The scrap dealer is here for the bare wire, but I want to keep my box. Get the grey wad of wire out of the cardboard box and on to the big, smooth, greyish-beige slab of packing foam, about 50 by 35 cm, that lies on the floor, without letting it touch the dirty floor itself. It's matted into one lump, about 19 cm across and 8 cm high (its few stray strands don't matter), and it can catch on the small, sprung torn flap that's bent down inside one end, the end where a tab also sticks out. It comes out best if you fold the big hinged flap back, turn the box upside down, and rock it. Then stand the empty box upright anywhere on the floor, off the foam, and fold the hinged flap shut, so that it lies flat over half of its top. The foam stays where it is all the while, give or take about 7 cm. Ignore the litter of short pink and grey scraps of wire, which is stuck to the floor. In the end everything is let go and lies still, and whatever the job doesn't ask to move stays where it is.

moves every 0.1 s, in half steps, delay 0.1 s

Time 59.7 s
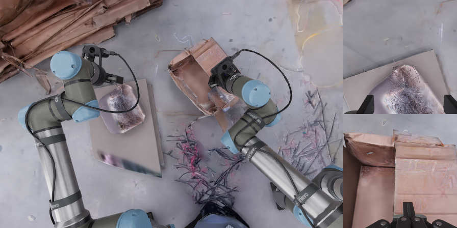C596 R519735292467585542578500562000 L414714282501600504598500482088

R500508498
R500510498
R502508498
R500508498
R500508498
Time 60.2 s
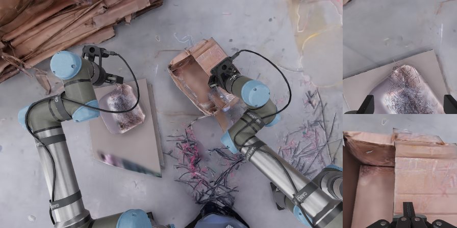C596 R519736292467585542578500562000 L414714282501600504598500482088

R500510498
R500510500
R500510500
R500508498
R500508498
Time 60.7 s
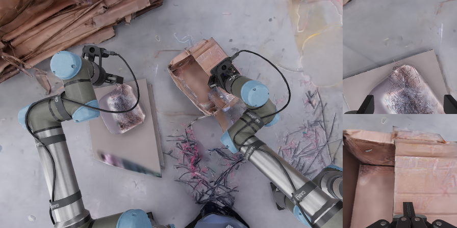C596 R519738292467585542578500562000 L414714282501600504598500482088

R502508498
R500508500
R500508498
R500510498
R502508498
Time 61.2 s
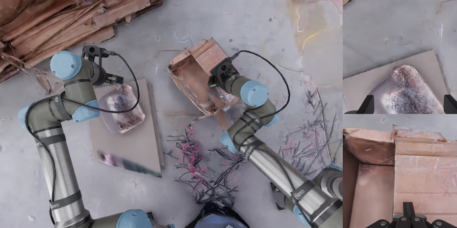C596 R519739292467585542578500562000 L414714282501600504598500482088

R500510498
R500508498
R500510498
R500508498
R500510498
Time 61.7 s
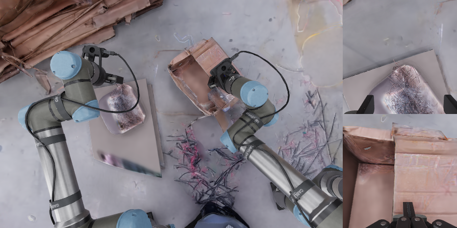C596 R519740292467585542578500562000 L414714282501600504598500482088

R500508498
R500508498
R500508498
R500510498
R500510500
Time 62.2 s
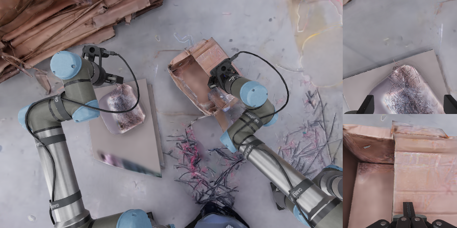C596 R519742292467585542578500562000 L414714282501600504598500482088

R500508500
R500508498
R500508498
R500510498
R500508498
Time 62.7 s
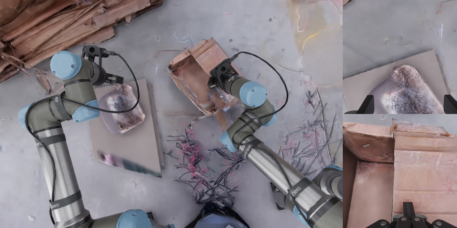C596 R519743292467585542578500562000 L414714282501600504598500482088

R500508498
R500508498
R500510500
R500510498
R500510498
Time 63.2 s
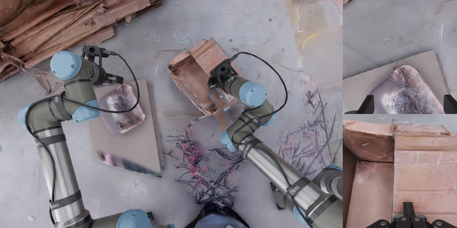C596 R519744292467585542578500562000 L414714282501600504598500482088

R500508498
R500508498
R500508498
R500508498
R500510498
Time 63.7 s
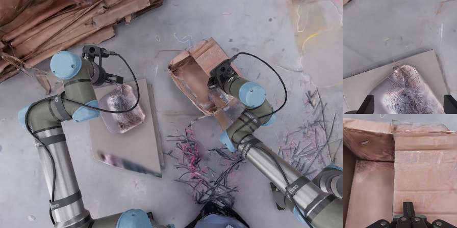C596 R519745292467585542578500562000 L414714282501600504598500482088

R500500500
hold
R500498500
hold
R513456484500500500522
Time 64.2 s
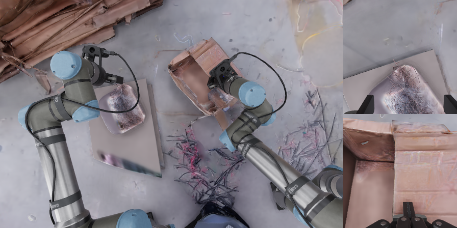C596 R519745293467585541578500562000 L414714282501600504598500482088

R526416468502500500522
R535382454502500500540
R535384454500500500538
R535382454500500500540
R535384456500500500540
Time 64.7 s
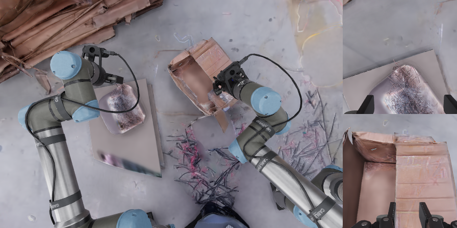C596 R526723284467585542578500562046 L414714282501600504598500482088

R533382455500500500540
R533382457500500500528
R522422472500500502514
R509464487
hold
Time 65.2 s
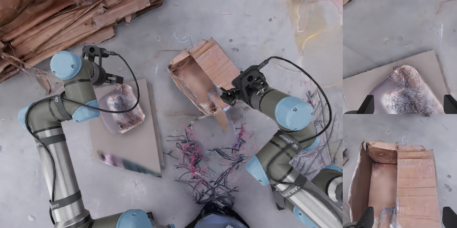C596 R532703277466584542578501562087 L414714282501600504598500482088

hold
hold
hold
hold
hold
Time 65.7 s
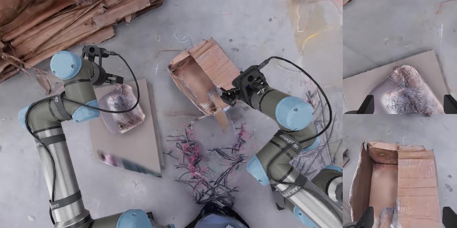C596 R532703277466584542578501562087 L414714282501600504598500482088

hold
hold
hold
hold
hold
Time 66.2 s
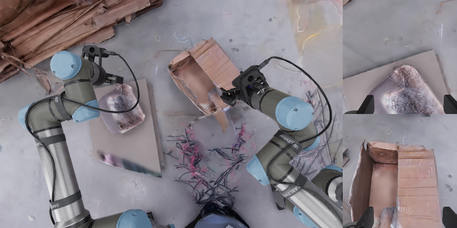C596 R532703277466584542578501562087 L414714282501600504598500482088

hold
hold
hold
hold
hold
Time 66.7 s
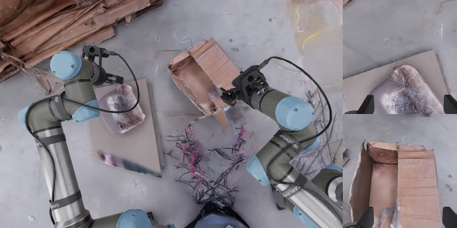C596 R532703277466584542578501562087 L414714282501600504598500482088

done
